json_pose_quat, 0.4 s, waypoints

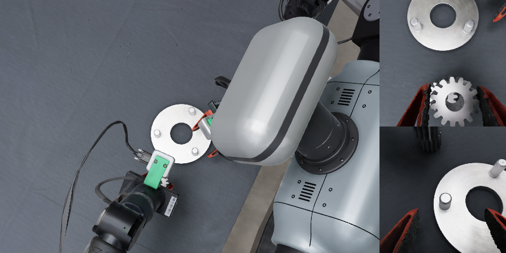R 225 -32 50, 45 62 -64, 82 -57 2, 59. L 271 103 104, -1 -50 -87, -100 1 1, 42. Camera 143 229 1242, 10 -22 -97, -91 -43 0
{"right": {"position": [0.225, -0.032, 0.050], "rotation": [0.188, -0.801, -0.425, -0.378], "gripper": 0.059}, "left": {"position": [0.271, 0.103, 0.104], "rotation": [0.187, 0.682, -0.684, 0.179], "gripper": 0.042}}

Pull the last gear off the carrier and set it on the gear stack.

{"right": {"position": [0.306, -0.039, 0.066], "rotation": [0.139, -0.740, -0.626, -0.201], "gripper": 0.064}, "left": {"position": [0.288, 0.127, 0.090], "rotation": [0.185, 0.679, -0.688, 0.181], "gripper": 0.000}}
